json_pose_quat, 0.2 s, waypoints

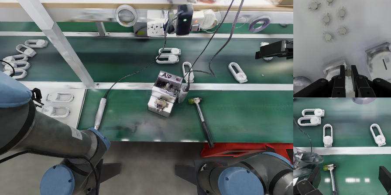R 369 -367 438, 50 1 -87, 1 -100 0, 88. L 345 598 67, 0 0 -100, 93 -38 0, 12. Camera 77 5 762, 42 1 -91, 1 -100 0
{"right": {"position": [0.369, -0.367, 0.438], "rotation": [0.002, -0.967, -0.004, -0.256], "gripper": 0.088}, "left": {"position": [0.345, 0.598, 0.067], "rotation": [0.001, 0.830, 0.557, 0.000], "gripper": 0.012}}

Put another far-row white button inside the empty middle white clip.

{"left": {"position": [0.336, 0.565, 0.070], "rotation": [-0.001, 0.925, 0.380, 0.001], "gripper": 0.001}}
